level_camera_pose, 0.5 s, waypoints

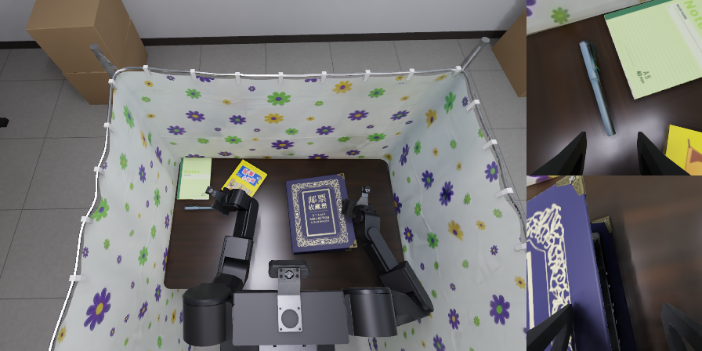R 358 1186 384, -8 79 61, 97 20 -13, 69. L -224 1212 400, -66 73 17, 31 5 95, 40. Camera 1289, -1 92 40, 100 1 0
R589797346492579561597520487069 L444803350434573517531505595040

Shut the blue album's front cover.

R589797345495581558598516485069 L432804349438578498508509599037
